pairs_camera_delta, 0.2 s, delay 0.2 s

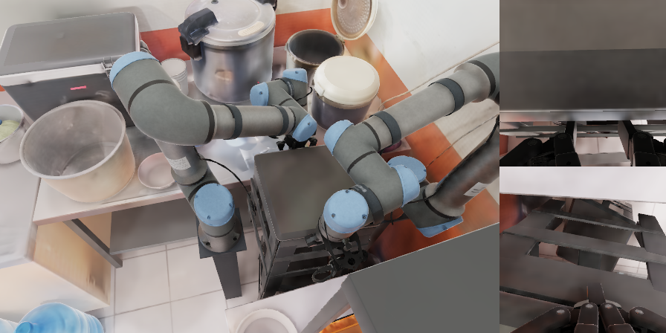R 208 198 876, 9 39 92, -94 33 -4, 0. L 166 -8 1119, 9 90 43, -99 14 -8, 40. Camera 1067, -1 -57 -82

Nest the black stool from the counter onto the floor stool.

R: position x=-2 y=+11 z=+22 rotation rx=+0.3 ry=+0.3 rz=+2.0 | L: position x=+7 y=+17 z=+19 rotation rx=-0.5 ry=+0.9 rz=+1.6 grip=-1
